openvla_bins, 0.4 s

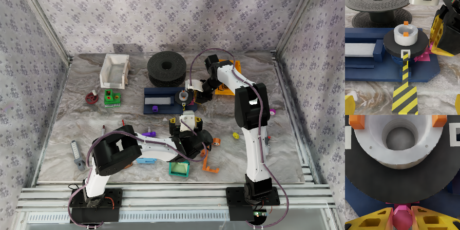R 112 -77 1088, -47 45 76, -1 -86 51, 13. L 53 22 969, -3 -65 76, 100 -5 0, 80. Camera 947, -1 -49 -87

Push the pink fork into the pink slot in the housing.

131 125 124 127 128 129 104 100 139 121 94 130 126 218
